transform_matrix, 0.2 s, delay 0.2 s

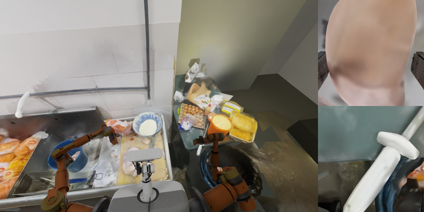R 423 -449 31, 27 1 -96, 0 -100 0, 84. L 561 334 17, 8 -7 -99, -93 -36 -5, 58. Camera -60 -57 1151, 66 -4 -75, -10 -99 -3
right matrix: 0.962 0.005 0.274 0.423 0.003 -1.000 0.005 -0.449 0.274 -0.004 -0.962 0.031; gripper: 0.084
left matrix: 0.358 -0.930 0.084 0.561 -0.929 -0.364 -0.071 0.334 0.097 -0.053 -0.994 0.017; gripper: 0.058

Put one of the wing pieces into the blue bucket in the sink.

right matrix: 0.962 0.004 0.274 0.422 0.003 -1.000 0.005 -0.448 0.274 -0.004 -0.962 0.030
left matrix: 0.357 -0.930 0.084 0.561 -0.929 -0.363 -0.070 0.334 0.096 -0.053 -0.994 0.018; gripper: 0.046
